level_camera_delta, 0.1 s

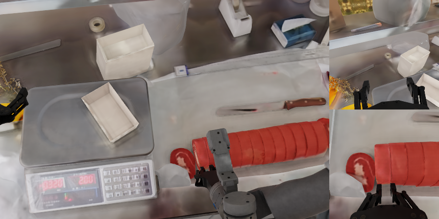R 110 817 217, -11 82 57, 98 0 18, 17. L -323 567 313, 15 27 95, 99 0 -16, 72. Camera 868, 0 90 43, 100 0 0

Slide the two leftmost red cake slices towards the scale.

R497500521501500500500
